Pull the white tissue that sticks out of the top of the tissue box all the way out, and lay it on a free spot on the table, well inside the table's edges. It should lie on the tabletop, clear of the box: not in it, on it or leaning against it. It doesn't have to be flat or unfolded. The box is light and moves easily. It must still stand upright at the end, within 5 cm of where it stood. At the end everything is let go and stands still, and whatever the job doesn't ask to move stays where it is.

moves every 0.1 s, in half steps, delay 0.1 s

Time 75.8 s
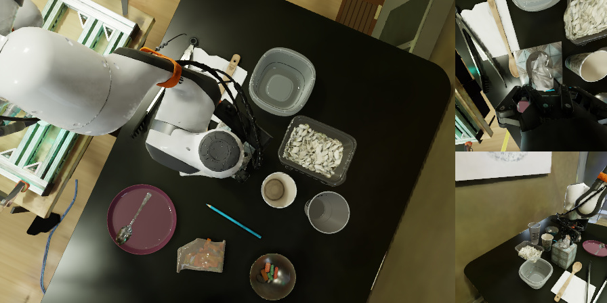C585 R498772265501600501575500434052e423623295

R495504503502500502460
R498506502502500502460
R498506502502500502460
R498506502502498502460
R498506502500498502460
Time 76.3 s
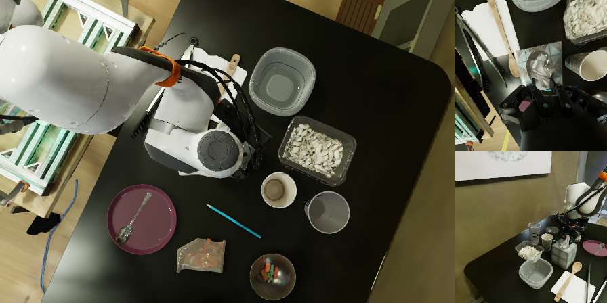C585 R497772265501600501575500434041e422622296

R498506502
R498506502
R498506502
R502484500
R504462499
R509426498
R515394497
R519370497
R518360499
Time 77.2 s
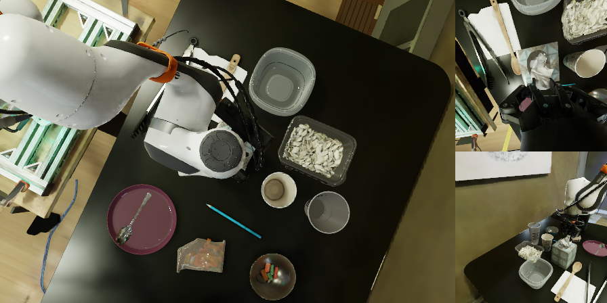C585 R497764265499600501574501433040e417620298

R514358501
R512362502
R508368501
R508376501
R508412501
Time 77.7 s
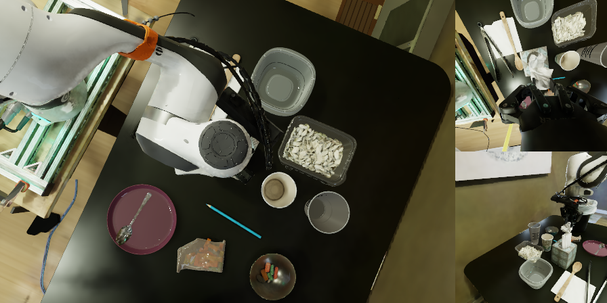C585 R499740265499600500574501433040e404616306

R508448499
R508478499
R508494499
R508496499
R511496498
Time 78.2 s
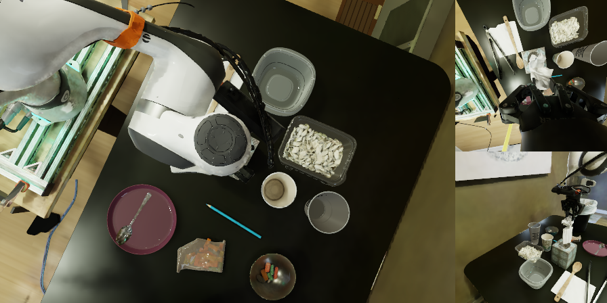C585 R499732265500600500574500433040e399616309

R511496498
R509496498
R507500497
R504502499
R502504498
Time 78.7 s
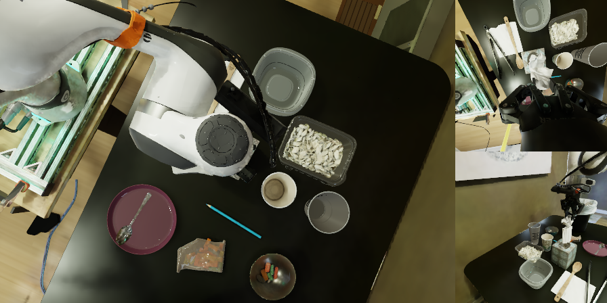C585 R499731265500600500575500434040e399616309

hold
hold
hold
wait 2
R480498478499490504490
R459498456499478508490
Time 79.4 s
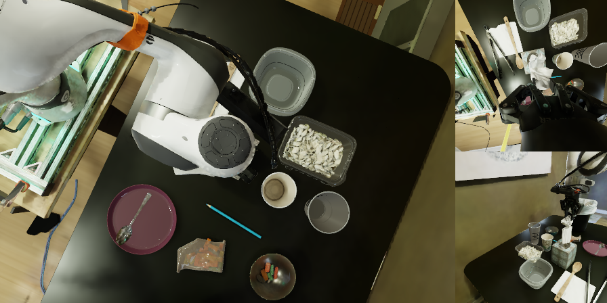C585 R500731265500600501576501435040e400616308

R454498451499478508490
R445498437496476509490
R436498429494472511490
R429498422492470513490
R426500417492468513490
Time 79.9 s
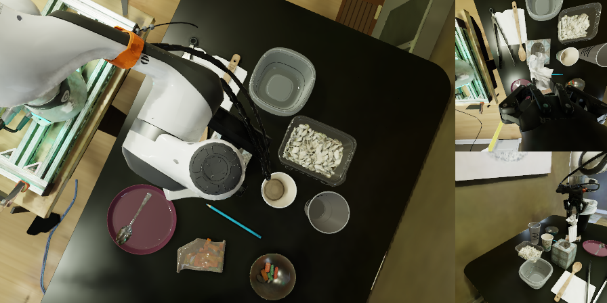C585 R492732256495600502584505446040e399616307

R424502419492468513490
R423504421492468513490
R421510420491466515490
R421516422491466515490
R420520424491466515490
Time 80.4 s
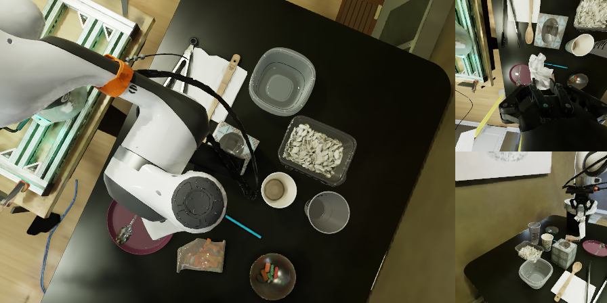C585 R480732242488599498593510464040e399616305

R422526427493464515490
R424530425493464515490
R426532425492464513490
R429536424492462513490
R431540424492462511490
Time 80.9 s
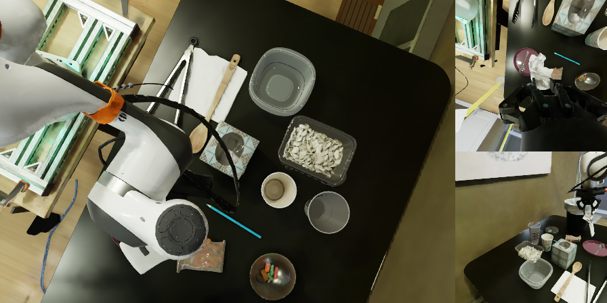C585 R467736228480598493597518483040e399616303

R432540426492462511490
R434542427492462511490
R434542427492460513490
R436542429492460511490
R436542429494460511490
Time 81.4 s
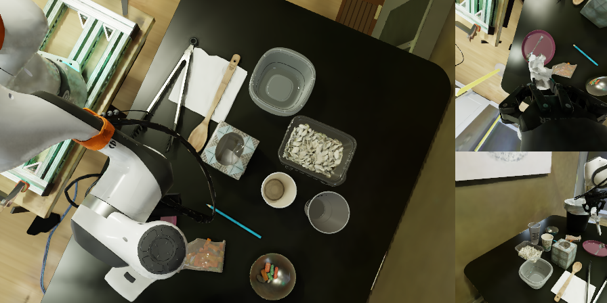C585 R454742215475596486596526504040e401617299

R435542431494460511490
R439540432494460511490
R439540434494460511490
R441542434494458511490
R446540439494460511490
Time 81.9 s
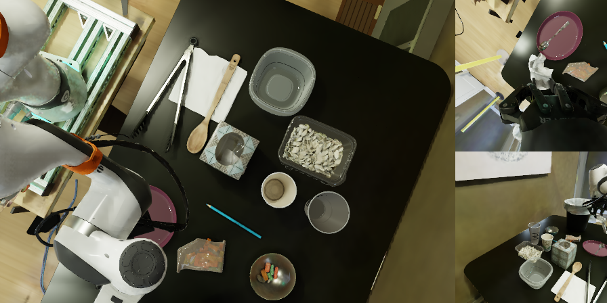C585 R442749201471593478591534524040e404618293

R446544439494458511490
R448546442494458511490
R455544447496460509490
R457548447496460509490
R459552446496458509490
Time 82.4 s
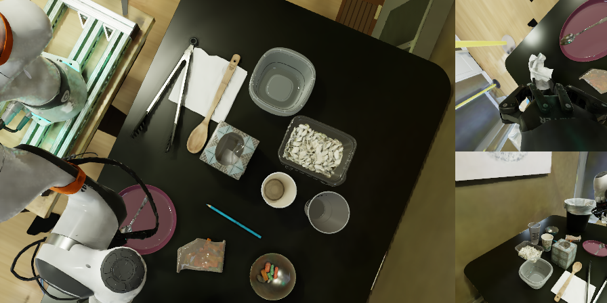C585 R430756190469590469580543543040e406620286

R468548451497462508490
R474560454496458509490
R477572457496456511490
R489562470499464508490
R497576481499464506490
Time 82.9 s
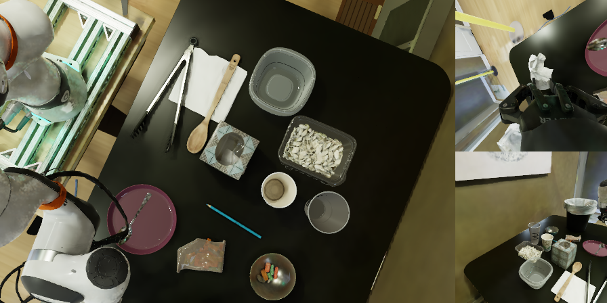C585 R422764181469586460563551559040e410625278

R508584489497460508490
R514592503497456508490
R520598514499456508490
R528596524501464506490
R533592531502470502490
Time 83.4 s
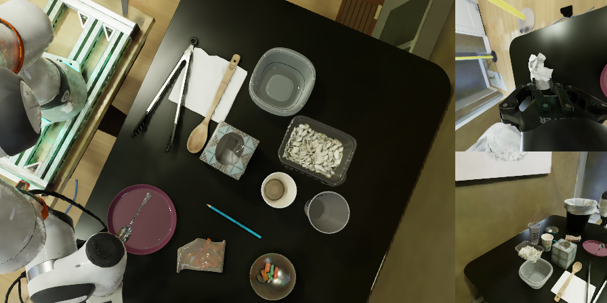C585 R419778178471582450541558571040e417632268

R531570528502480498490
R531562532503490494490
R528554534503496492490
R526550535503498492490
R522542533503498492490
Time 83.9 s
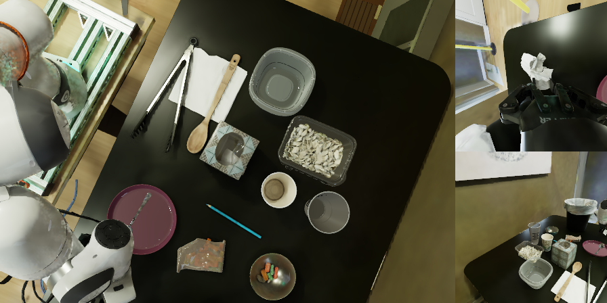C585 R422788181474580447532559574040e423638263

R519540530503498492490
R517536530503498492490
R515534529505500493490
R515532529505500493490
R515530529505500493490
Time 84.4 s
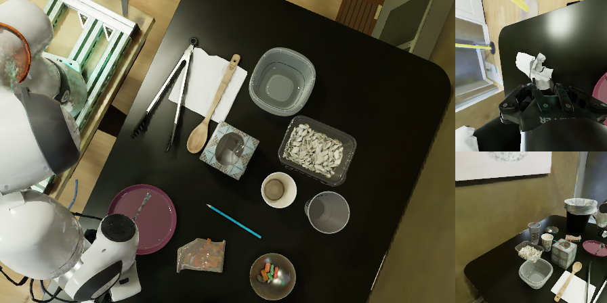C585 R423793182474580446531560574040e426641261

R513530531503500492490
R513528531503500492490
R511524528505500493490
R510518524506500491490
R510514522506500491490
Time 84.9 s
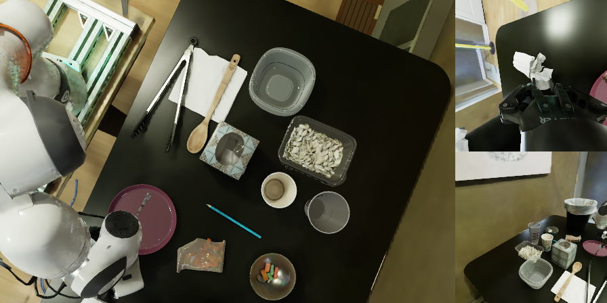C585 R424796184474580446531560574040e427643260

R510512524506500491490
R510514524506500491490
R508512524505500493490
R505508519505500495490
R501504514
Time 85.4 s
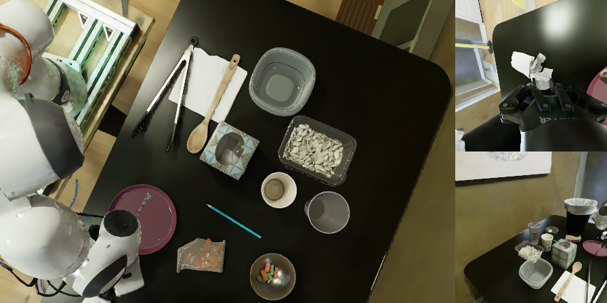C585 R425797185476581447533558574040e426643259

R498500510
R499498508
R499498504
R500496502
R500496500
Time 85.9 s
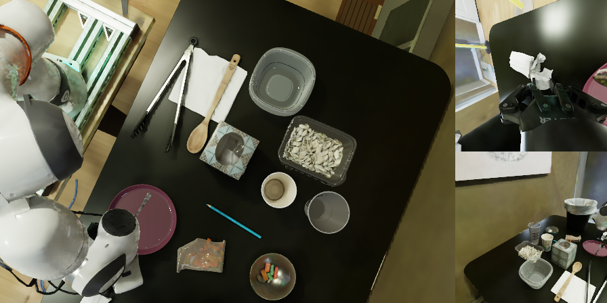C585 R425798187477582448533557575040e426643259

R500496500
R500496500
R500496500
R500494500
R500494500
R500494500
R500496500
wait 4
R500498500500500502523
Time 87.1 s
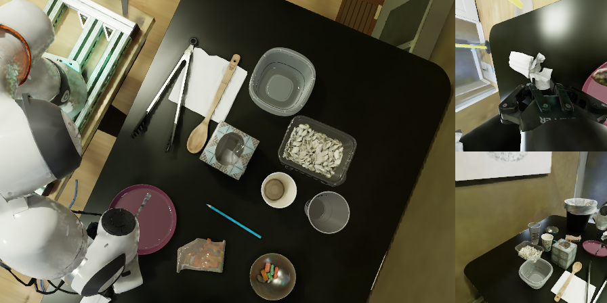C585 R425798187477582448534557575041e425643259

R500496500500500502523
R503488505500500502523
R504480511500500502517
R510454524500500502508
R513430537
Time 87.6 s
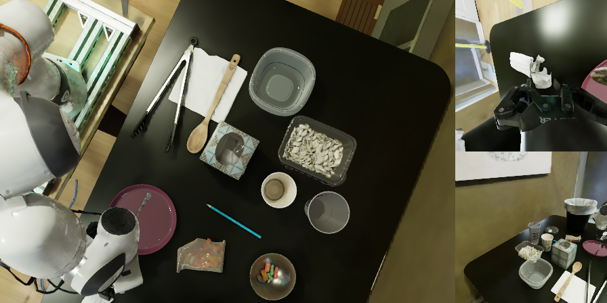C585 R426796187478582448534557575064e425641261

R516394544
R515366550
R510352545
R503350539
R494392531
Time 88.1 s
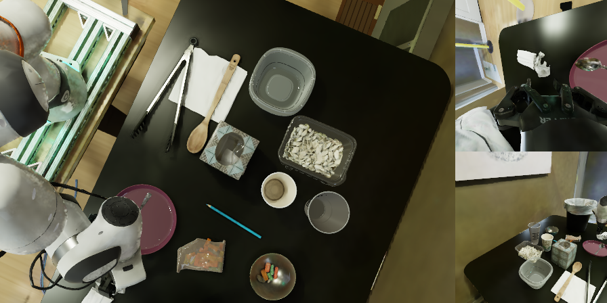C585 R430779193477582447534557575064e418629273

R488434522
R487472516
R488492508
R493500503
R496500497
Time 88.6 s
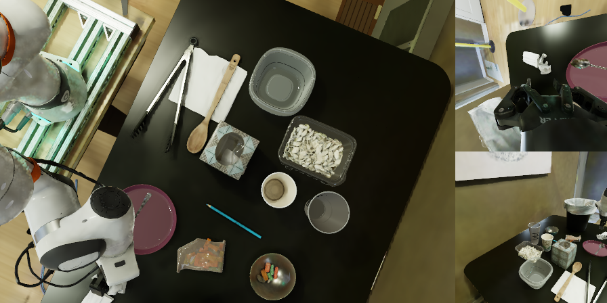C585 R430768197478582447534557575064e408622283

R499500496
R499500496
R499500496
R501500496
R501500496
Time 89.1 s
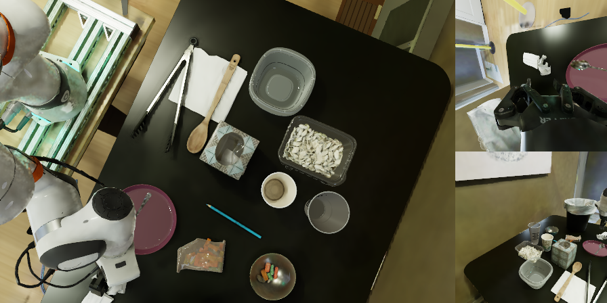C585 R429768197476582448533557575064e409622284

R503500496
R503500496
R503500496
R501500496
hold
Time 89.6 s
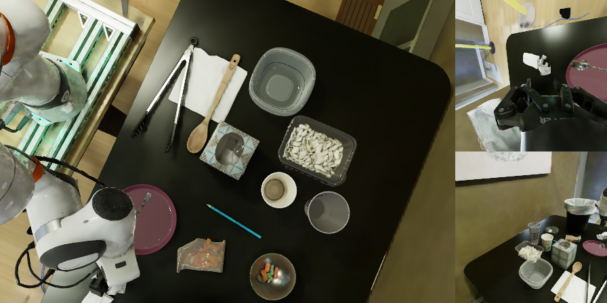C585 R429768197476582448533557575064e409622284

hold
hold
hold
hold
hold
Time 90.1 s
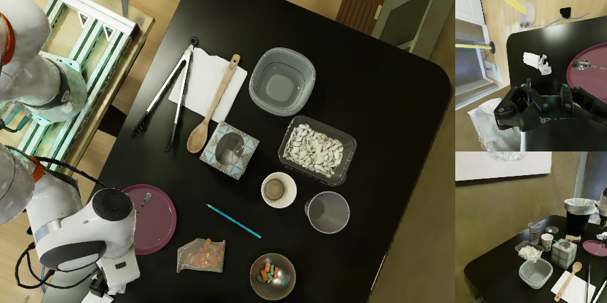C585 R429767196477582448533557575064e409622284

hold
hold
hold
hold
hold
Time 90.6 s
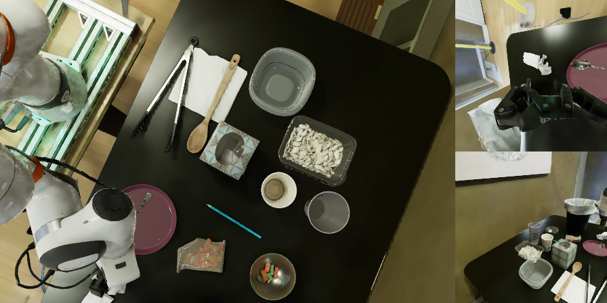C585 R429767196477582448533557575064e409622284

done
